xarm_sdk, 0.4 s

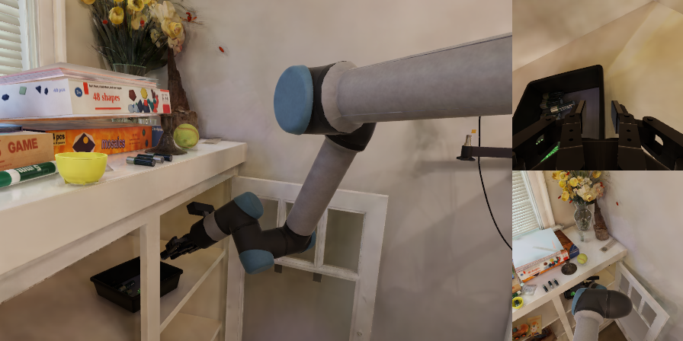R 662 -541 -305, 76 -23 -61, -50 -80 -33, 30. Camera 458 325 103, -2 -98 -18, -100 1 6
arm.set_servo_cartesian([661.7, -541.4, -305.5, -152.1, -45.9, -53.0])
arm.set_gripper_position(302)

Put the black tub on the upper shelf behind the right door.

arm.set_servo_cartesian([656.7, -544.7, -302.2, -152.2, -46.2, -53.0])
